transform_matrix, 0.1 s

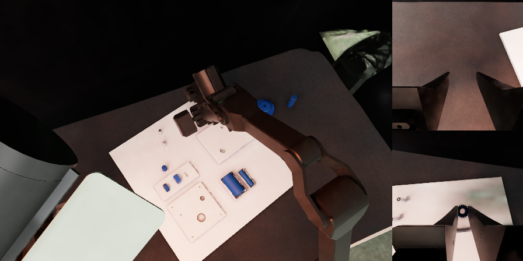R 509 -155 61, 51 10 -85, 18 -98 -1, 13. L 358 261 109, 52 0 -85, 0 -100 0, 42. Camera 151 -6 778, 39 -14 -91, -36 -93 -1
right matrix: 0.838 0.182 0.515 0.509 0.153 -0.983 0.100 -0.155 0.524 -0.005 -0.851 0.061; gripper: 0.013
left matrix: 0.854 0.004 0.520 0.358 0.006 -1.000 -0.002 0.261 0.520 0.005 -0.854 0.109; gripper: 0.042

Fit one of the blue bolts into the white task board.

right matrix: 0.794 0.350 0.497 0.512 0.295 -0.937 0.188 -0.057 0.531 -0.003 -0.847 0.060; gripper: 0.005
left matrix: 0.854 0.005 0.521 0.358 0.007 -1.000 -0.002 0.261 0.521 0.005 -0.854 0.110; gripper: 0.043
